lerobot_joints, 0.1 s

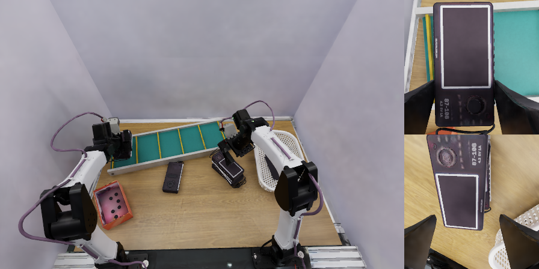R joints 15 111 101 -65 -14 -18, 376 -173 143, 17 30 -94, 58 -80 -15, 86. L joints 7 100 75 -15 0 -1, 471 360 145, 74 9 -66, 13 -99 1, 76. Camera -66 -8 887, 62 -3 -78, -5 -100 -1
{"right_j1.pos": 14.6, "right_j2.pos": 111.2, "right_j3.pos": 101.2, "right_j4.pos": -65.2, "right_j5.pos": -13.6, "right_j6.pos": -17.8, "right_grip.pos": 99, "left_j1.pos": 6.6, "left_j2.pos": 100.4, "left_j3.pos": 74.7, "left_j4.pos": -15.4, "left_j5.pos": 0.0, "left_j6.pos": -1.0, "left_grip.pos": 88}

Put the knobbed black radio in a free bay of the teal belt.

{"right_j1.pos": 14.6, "right_j2.pos": 111.2, "right_j3.pos": 101.2, "right_j4.pos": -65.2, "right_j5.pos": -13.6, "right_j6.pos": -17.8, "right_grip.pos": 100, "left_j1.pos": 6.9, "left_j2.pos": 102.7, "left_j3.pos": 69.2, "left_j4.pos": -7.8, "left_j5.pos": -2.1, "left_j6.pos": -2.9, "left_grip.pos": 70}
